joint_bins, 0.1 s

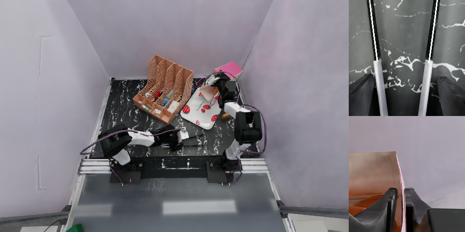R joints 2 97 56 49 -12 -63, 520 -277 294, 96 25 15, -3 -42 91, 5. L joints -60 91 33 15 17 13, 139 -23 23, 11 -76 -65, -99 -16 2, 61. Camera -196 10 951, 51 0 -86, 0 -100 -1

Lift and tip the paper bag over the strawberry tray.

126 128 128 125 119 122 0 129 120 134 114 127 127 175
